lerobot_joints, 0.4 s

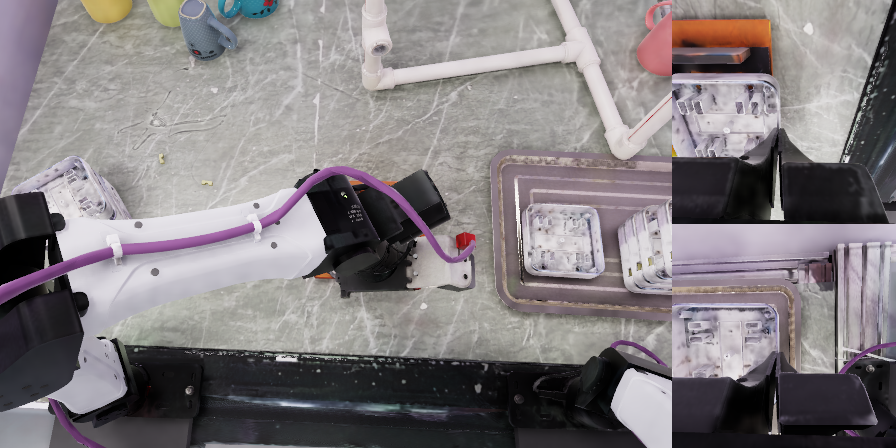R joints -19 62 44 -60 41 70, 146 -446 122, -6 -68 -74, -100 7 2, 3. L joints -63 103 70 -42 7 26, 153 -15 63, 2 -30 -95, -100 1 -2, 2. Camera -2 7 706, 34 3 -94, 3 -100 -2
{"right_j1.pos": -18.5, "right_j2.pos": 62.1, "right_j3.pos": 43.7, "right_j4.pos": -59.7, "right_j5.pos": 41.3, "right_j6.pos": 70.0, "right_grip.pos": 3, "left_j1.pos": -63.3, "left_j2.pos": 102.9, "left_j3.pos": 70.4, "left_j4.pos": -42.0, "left_j5.pos": 6.8, "left_j6.pos": 26.0, "left_grip.pos": 3}

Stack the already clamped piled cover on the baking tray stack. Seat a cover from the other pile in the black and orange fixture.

{"right_j1.pos": -18.7, "right_j2.pos": 61.3, "right_j3.pos": 40.4, "right_j4.pos": -55.6, "right_j5.pos": 39.7, "right_j6.pos": 68.7, "right_grip.pos": 0, "left_j1.pos": -63.5, "left_j2.pos": 104.2, "left_j3.pos": 71.4, "left_j4.pos": -40.3, "left_j5.pos": 7.0, "left_j6.pos": 25.6, "left_grip.pos": 0}
